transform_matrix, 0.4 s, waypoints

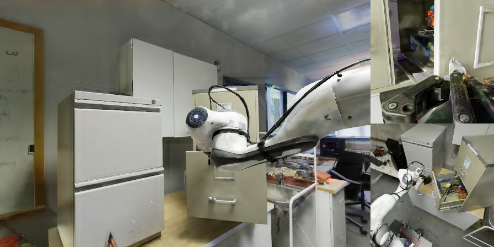R 616 -59 413, 52 -71 -47, -29 36 -88, 0. Camera 36 510 545, 82 -58 2, -58 -82 -2
matrix: -0.801 -0.293 0.523 0.616 -0.599 0.363 -0.714 -0.059 0.019 -0.885 -0.466 0.413; gripper: 0.000

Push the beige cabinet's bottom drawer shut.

matrix: -0.797 -0.308 0.520 0.679 -0.603 0.349 -0.717 -0.132 0.040 -0.885 -0.464 0.412
